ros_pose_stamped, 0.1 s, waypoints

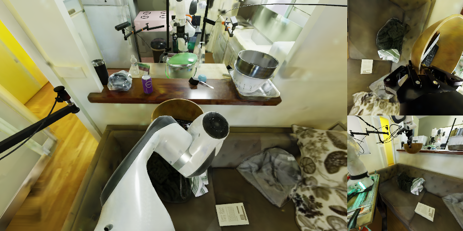R 547 123 398, 29 30 -91, 61 67 42, 18. Camera 225 -2 967, 56 35 -75, 53 -85 0
pose: {position: {x: 0.5469, y: 0.1234, z: 0.3982}, orientation: {x: 0.354, y: 0.910, z: 0.199, w: 0.081}}
gripper: {position: 0.0183}

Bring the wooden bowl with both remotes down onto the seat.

pose: {position: {x: 0.5200, y: 0.1149, z: 0.3631}, orientation: {x: 0.324, y: 0.921, z: 0.203, w: 0.075}}
gripper: {position: 0.0000}
